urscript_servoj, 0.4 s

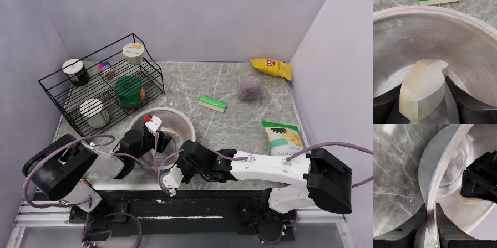R joints 66 81 44 -13 -2 -71, 169 12 101, 24 61 -76, 59 53 61, 15. L joints -37 91 17 59 5 -4, 288 70 81, 72 -65 -26, -65 -76 9, 41. Camera -123 8 861, 51 -2 -86, -1 -100 2
servoj([1.1449, 1.4141, 0.7597, -0.2217, -0.0308, -1.2313]) # right
rq_move(212) # right
servoj([-0.6390, 1.5896, 0.2900, 1.0326, 0.0903, -0.0691]) # left
rq_move(132) # left

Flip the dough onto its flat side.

rq_move(235) # right
servoj([-0.6419, 1.6706, 0.2880, 1.1097, 0.0863, -0.0647]) # left
rq_move(75) # left
